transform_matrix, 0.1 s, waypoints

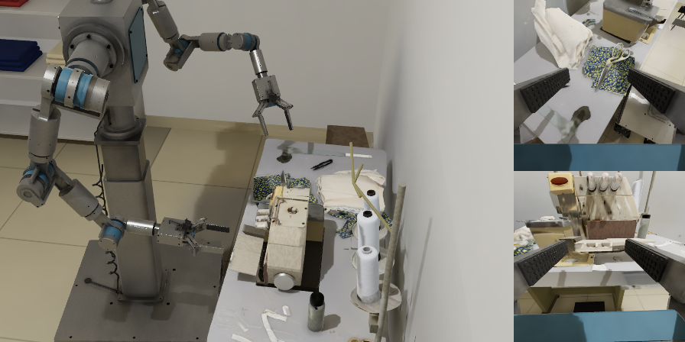R 354 -291 64, 99 -14 -8, -14 -99 0, 91. L 524 177 171, 29 -61 -74, -91 -42 -1, 92. Base. Camera 464 -1748 1335, -1 82 -57, 100 1 0
right matrix: 0.075 -0.137 0.988 0.354 -0.013 -0.991 -0.136 -0.291 0.997 -0.003 -0.076 0.064; gripper: 0.091
left matrix: 0.306 -0.908 0.285 0.524 -0.678 -0.418 -0.605 0.177 0.669 -0.008 -0.743 0.171; gripper: 0.092
base: 0.000 0.000 0.000

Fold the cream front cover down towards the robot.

right matrix: 0.038 -0.139 0.990 0.345 -0.012 -0.990 -0.138 -0.307 0.999 -0.006 -0.040 0.112; gripper: 0.093
left matrix: 0.302 -0.909 0.287 0.524 -0.674 -0.416 -0.610 0.177 0.674 -0.009 -0.739 0.172; gripper: 0.093
